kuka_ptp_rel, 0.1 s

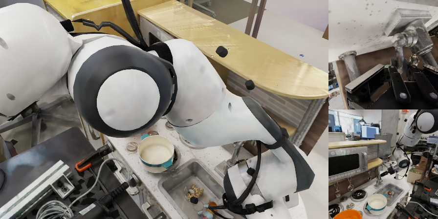R joints -5 71 -21 -84 113 116 -116, 715 -110 75, 63 59 -51, -43 81 41, 20. Camera 211 -333 777, 43 58 -69, 81 -59 0

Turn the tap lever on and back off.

PTP_REL {A1 0.36, A2 1.02, A3 -0.94, A4 2.11, A5 -2.67, A6 -0.14, A7 4.69}
GRIP(0.0)
